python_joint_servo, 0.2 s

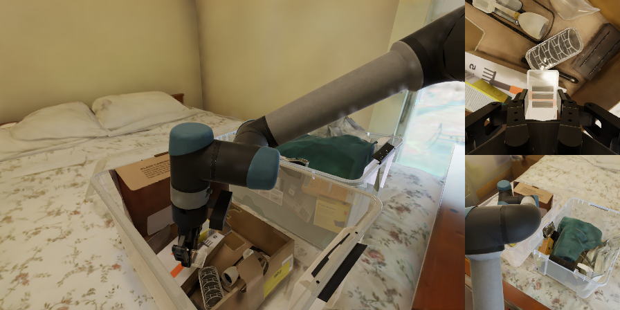R joints -142 -41 71 -126 -91 -179, 540 588 36, 10 6 -99, -60 80 -1, 36. Camera 190 766 453, 68 -61 -41, -67 -74 -2
arm.servo_j([-2.478, -0.721, 1.233, -2.193, -1.589, -3.121])
arm.gripper.move(0.036)

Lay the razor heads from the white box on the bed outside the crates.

arm.servo_j([-2.517, -0.843, 1.316, -2.155, -1.585, -3.160])
arm.gripper.move(0.000)
